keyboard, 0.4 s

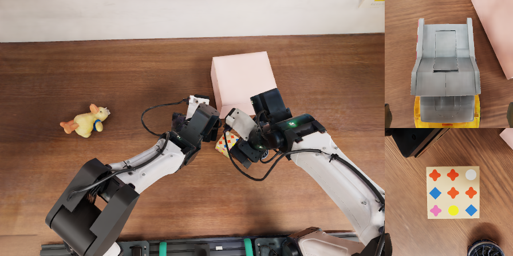R 139 676 221, -29 93 21, 60 0 80, 88. L 14 724 312, 11 73 67, 99 0 -16, 87. Camera 788, 0 93 37, 100 0 0

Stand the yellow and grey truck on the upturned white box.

L> d1 f10 w9
